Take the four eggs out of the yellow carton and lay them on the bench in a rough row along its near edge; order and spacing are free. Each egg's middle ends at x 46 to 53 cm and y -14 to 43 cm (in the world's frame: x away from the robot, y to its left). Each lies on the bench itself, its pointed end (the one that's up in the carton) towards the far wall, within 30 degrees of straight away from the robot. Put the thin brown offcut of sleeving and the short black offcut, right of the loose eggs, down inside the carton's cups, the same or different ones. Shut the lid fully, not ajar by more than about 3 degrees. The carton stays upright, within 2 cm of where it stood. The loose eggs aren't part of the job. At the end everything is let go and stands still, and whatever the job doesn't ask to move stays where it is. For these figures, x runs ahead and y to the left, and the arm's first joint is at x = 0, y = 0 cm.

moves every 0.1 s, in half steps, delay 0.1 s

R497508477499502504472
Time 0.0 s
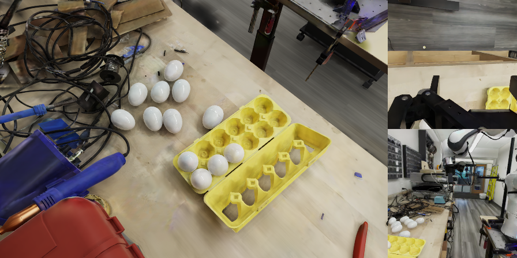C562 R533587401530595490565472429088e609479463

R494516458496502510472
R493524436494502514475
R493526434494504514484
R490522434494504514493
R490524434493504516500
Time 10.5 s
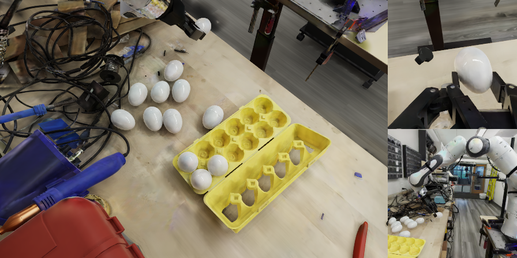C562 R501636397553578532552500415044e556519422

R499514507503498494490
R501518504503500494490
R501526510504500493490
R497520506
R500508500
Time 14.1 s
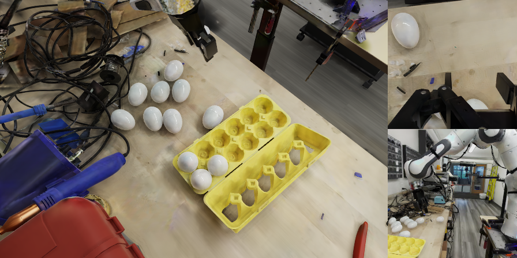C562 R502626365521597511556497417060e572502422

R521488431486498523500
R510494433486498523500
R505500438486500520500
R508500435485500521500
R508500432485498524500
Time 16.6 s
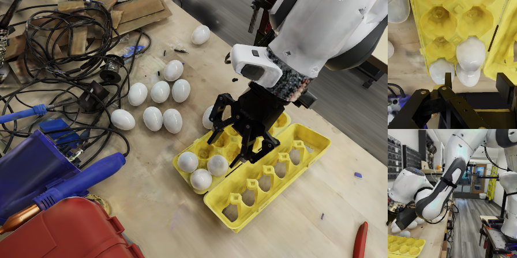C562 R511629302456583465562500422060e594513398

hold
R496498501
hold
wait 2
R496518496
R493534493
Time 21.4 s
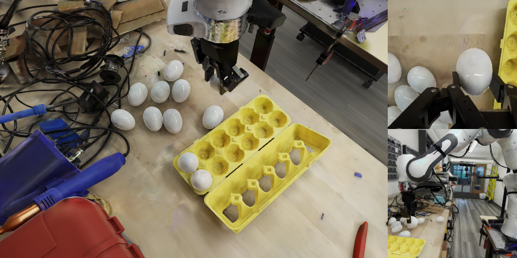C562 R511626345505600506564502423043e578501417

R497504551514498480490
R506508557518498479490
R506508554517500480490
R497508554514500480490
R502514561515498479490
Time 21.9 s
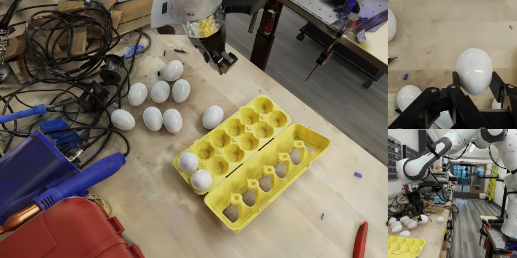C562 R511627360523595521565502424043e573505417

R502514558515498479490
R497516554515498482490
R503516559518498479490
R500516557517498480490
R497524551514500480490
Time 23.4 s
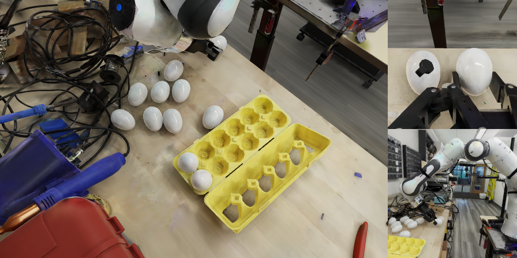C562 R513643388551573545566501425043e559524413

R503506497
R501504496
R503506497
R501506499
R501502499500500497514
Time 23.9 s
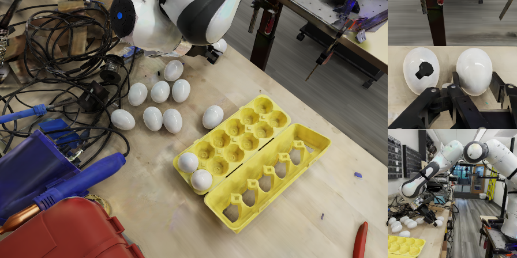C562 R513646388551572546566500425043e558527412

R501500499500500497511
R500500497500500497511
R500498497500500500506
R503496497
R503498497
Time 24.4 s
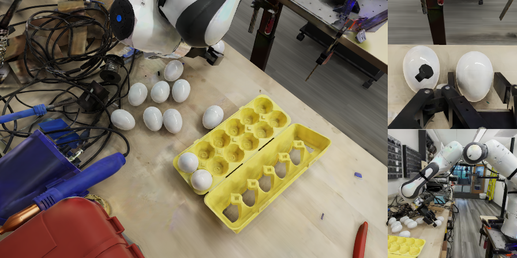C562 R513646388552572546566500425054e557528412

hold
hold
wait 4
R496478496494496500500
R490456493490492501500
R484434476482486504506
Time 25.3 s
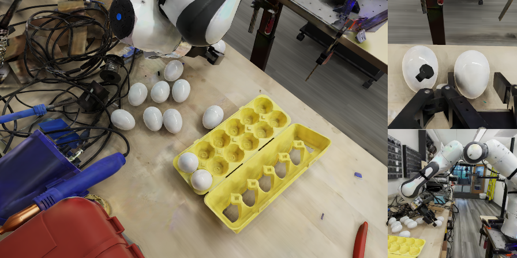C562 R512643387551573546568499426054e558526412

R484432465475482506506
R487456448470478507505
R488472443470478507500
R488484438470478507500
R488482438470478507500
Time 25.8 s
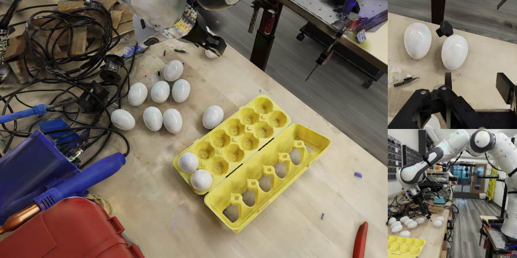C562 R508630374540585534580486441060e563514416

R488478438469478509500
R490480439469478506500
R490486439469478506500
R487488439469480506500
R488492438470478507500
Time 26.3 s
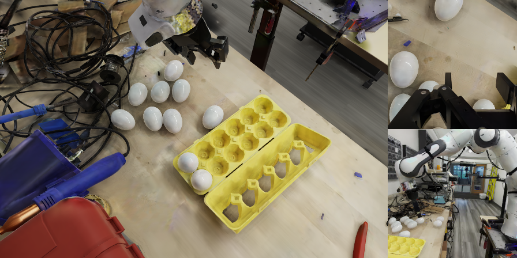C562 R505625357529594516591478464060e566509419

R490492436470478507500
R488496435470478507500
R487498436468478507500
R486502438468478507500
R486506435469478506500
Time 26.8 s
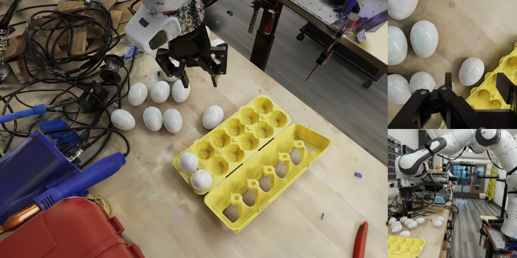C562 R502623340521597494597478489060e566509420

R486508435469478506500
R484508431469478506500
R484508434469478506500
R485512432470478507500
R483514432469478509500
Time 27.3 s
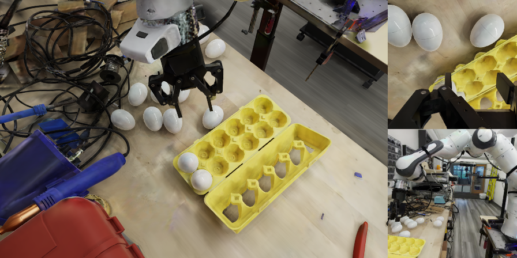C562 R498625323520594471598484515060e561514420

R484512439472480506500
R490508459480488503500
R491506469484490501500
R494504469484490504500
R493506468486490503500
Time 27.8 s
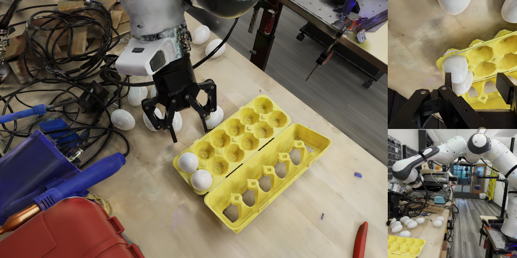C562 R496627311521587456595493530060e555521420

R491508477489492503500
R496504482492494503500
R496502484493494501500
R496504484493494501500
R494506483493494501500
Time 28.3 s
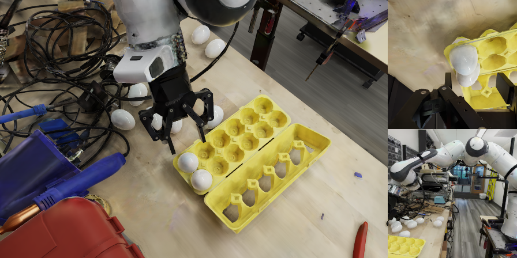C562 R495628306522584450593497537060e553525420

R496506484493496501500
R497502486494496503500
R499502493
hold
hold
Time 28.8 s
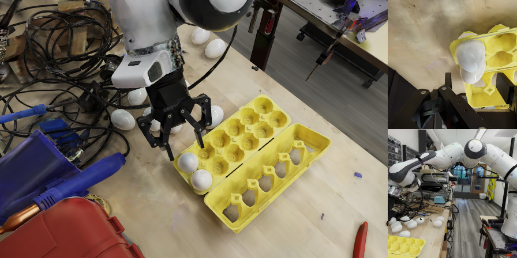C562 R494628303523582447592500539060e552529419

hold
R501518496
R503536491
R503542489
R500536489
R499520493
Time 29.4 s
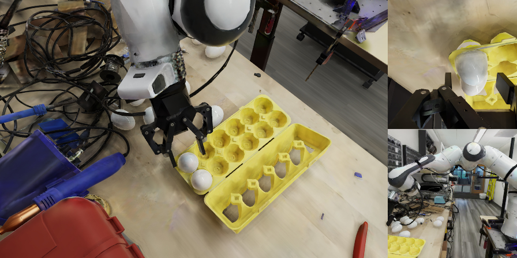C562 R495635302523582447592500539060e551532418

R499518496
R499514496
R499512499
R499508499
R499506499
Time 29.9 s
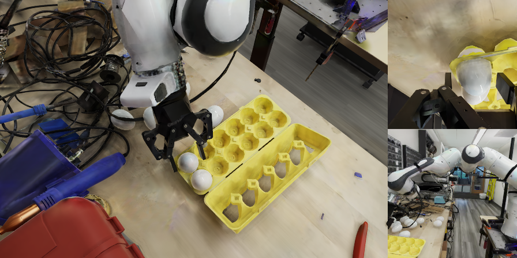C562 R495639301523582447592500539060e550535416

R499504499500500500460
R499502499500500500460
R497502500500498500460
R500502500500498500460
R500502500500500500460
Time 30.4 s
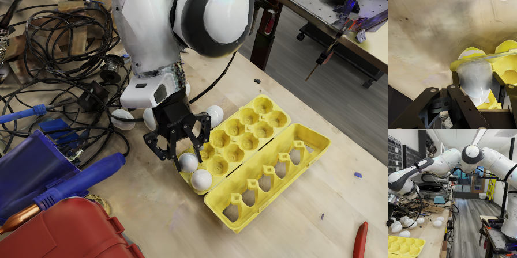C562 R495639301523582447592500540044e550535416

R500500500501500501460
R499478501501500501460
R499456504
R499440507
R501444510
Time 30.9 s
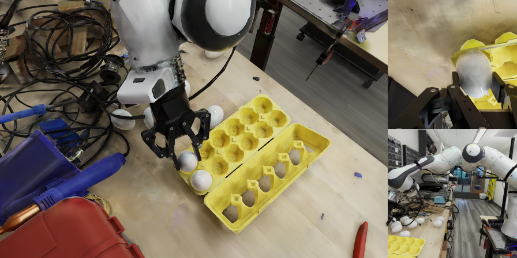C562 R494633300522582447592501540043e551533417

R503472506
R503494503
R501504501
R500502500
hold
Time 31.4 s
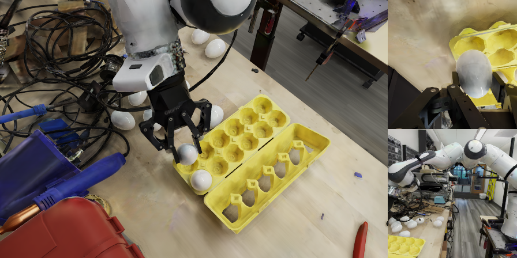C562 R495628302523582448592500540043e552529418

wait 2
R504498510506504497490
R509498523511510497490
R516494541521514496490
R521492549527518496490
R523494556531520494490
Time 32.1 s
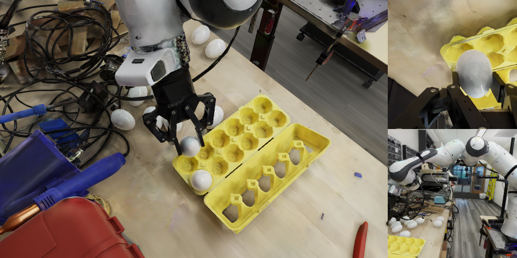C562 R497627307521586454595494532043e555524418

R523496556534522494490
R522496558534522494490
R522492555533522496490
R522494558531522494490
R522496561531522494490
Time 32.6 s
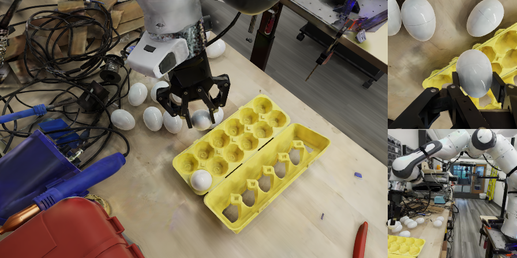C562 R503626321520595476598482509043e563514417

R522498558531522494490
R522498558531522494490
R523498556531522494490
R520500559532522493490
R520502559534520494490
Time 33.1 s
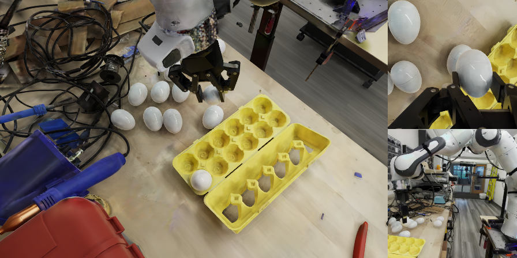C562 R509625336523597498596477483043e568510416

R522504558533520496490
R522506555531522494490
R522510558531522494490
R517512559531522494490
R519516555531520494490
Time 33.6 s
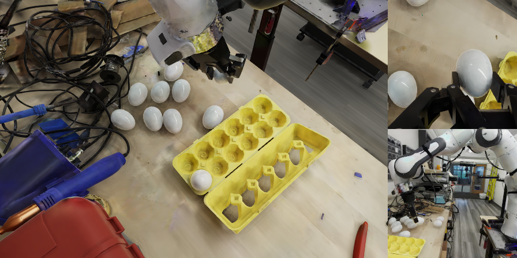C562 R515627351531593520588479458043e569511414

R522518555531520494490
R520520556531522494490
R520522559531522494490
R520522559531522494490
R517528548528518494490
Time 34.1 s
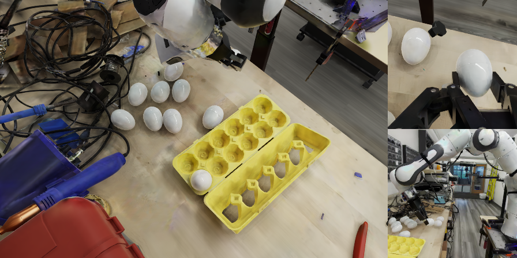C562 R521632366543583537577489437043e567515412

R514530537524514496490
R506524523517510497490
R503522514510508499490
R501520507507506499490
R504522507507504499490
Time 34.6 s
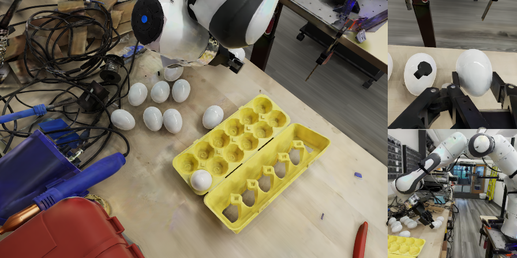C562 R524639373550575544569497428043e565521409

R501516504506504500490
R499510501
R499508501503502500490
R500514503
R499516501504502499490
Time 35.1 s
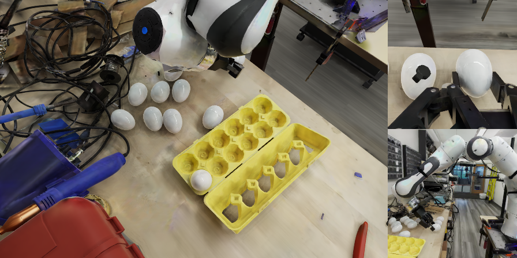C562 R525643374551573545567499426043e564524408

R499512499
R499506499
R499504501
R499502501501502501514
R499502501501502501511
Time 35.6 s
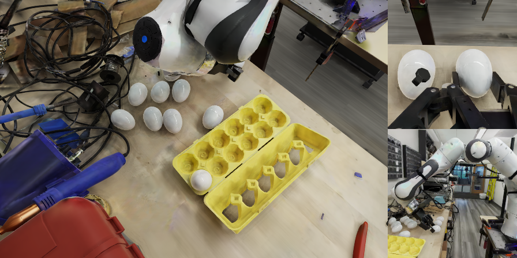C562 R525646374552572546567499426043e563527407

R500502500501500501511
R500502500501500501505
R499502501
hold
hold
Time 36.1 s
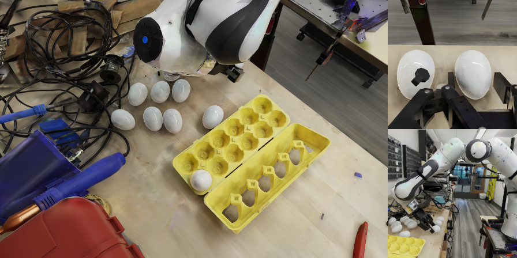C562 R525646374552572546566500425054e563527407

hold
hold
R496476496497500503500
R491454492494500506500
R484430470487500516506
R481426453480502523506
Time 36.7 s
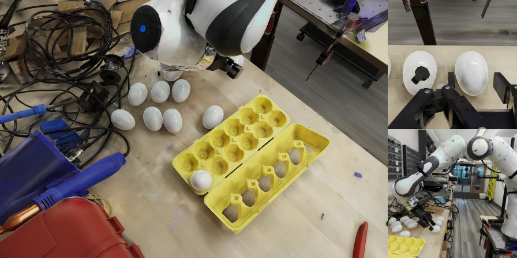C562 R523640372549576543566500425054e565523408

R486448441479502527505
R490470439479502524500
R491490452485500518500
R491488452485502518500
R487478445482502521500
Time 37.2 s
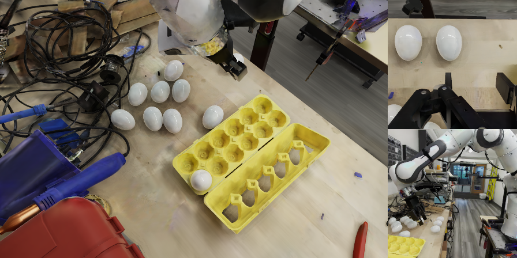C562 R518630357532590529566501425060e572510412

R491478449485502518500
R494484449485502518500
R484490442480502523500
R487490451483502520500
R493492453486502520500
